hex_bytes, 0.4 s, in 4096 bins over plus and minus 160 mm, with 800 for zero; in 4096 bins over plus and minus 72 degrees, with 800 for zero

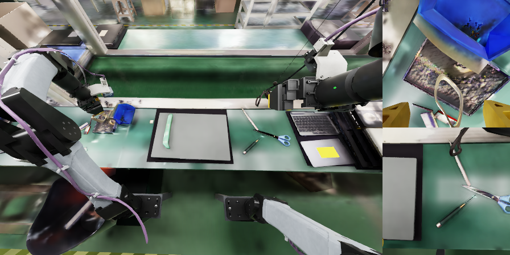R 270 258 207, -1 89 46, 100 2 -1, 93. L -442 438 341, -3 100 9, 54 9 -83, 55. Camera 561, -2 89 46, 100 2 0

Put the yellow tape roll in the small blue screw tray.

80080080080080080000073E7A98DD7D07FA7C2656
